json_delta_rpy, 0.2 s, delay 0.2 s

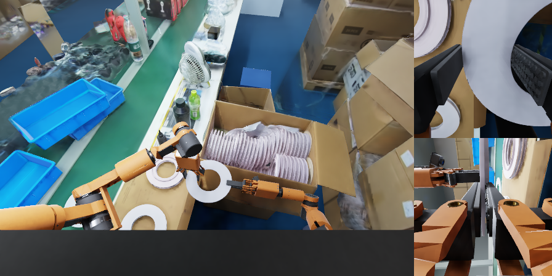R 393 -100 139, 20 98 -4, -2 -4 -100, 4. L 425 62 134, -1 -4 -100, -20 -98 5, 49. Base. Camera 59 0 924, 59 0 -81, 0 -100 0

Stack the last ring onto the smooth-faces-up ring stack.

{"right": {"position": {"x": -0.4, "y": -0.1, "z": 1.3}, "grip": 0.27}, "left": {"rotation": {"roll": -0.1, "pitch": 0.0, "yaw": -0.1}, "grip": 0.08}}
